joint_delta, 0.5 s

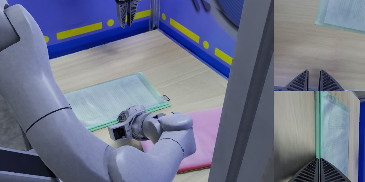R joints -29 -58 -55 -103 -59 46 8, 322 25 17, 0 81 -58, 0 58 81, 2. L joints -76 48 146 -98 -37 41 -59, 503 371 178, -3 13 -99, -99 -17 0, 22. Camera -5 -750 788, 35 71 -61, 90 -44 0

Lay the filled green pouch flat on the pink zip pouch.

R551481507338684422814498 L500500500500500500500501
